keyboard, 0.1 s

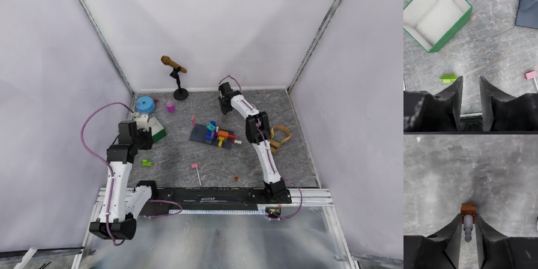R 109 944 720, -9 87 49, 98 -1 20, 19. L -288 736 393, 8 70 71, 99 1 -11, 22. Camera 971, -4 87 50, 100 5 0

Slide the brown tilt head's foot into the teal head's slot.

R> x19
